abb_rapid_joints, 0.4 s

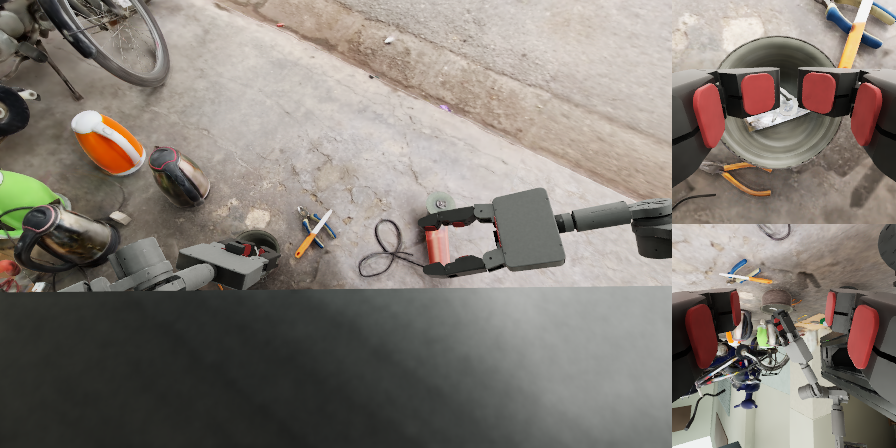R joints 138 -42 -18 45 -6 67 38, 428 -248 253, 1 85 -53, -100 2 1, 106. L joints -83 -69 145 -97 -163 -53 133, 484 241 92, 49 -16 -86, -37 -93 -3, 2. Torso joints 131. Base. Camera 139 1 1048, 41 -1 -91, -1 -100 0
T_ROB_R: MoveAbsJ [137.7,-42.2,-18.1,45.1,-6.2,67.4,38.0], vmax, fine, tool0;
T_ROB_R: g_MoveTo 106.0;
T_ROB_L: MoveAbsJ [-83.2,-69.0,144.8,-96.8,-163.1,-52.6,133.2], vmax, fine, tool0;
T_ROB_L: g_MoveTo 1.7;
Set_torso [131.1];
Set_base [0.0,0.0,0.0];

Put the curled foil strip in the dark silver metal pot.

T_ROB_L: MoveAbsJ [-83.2,-69.4,144.6,-95.2,-162.7,-51.3,132.9], vmax, fine, tool0;
T_ROB_L: g_MoveTo 0.0;
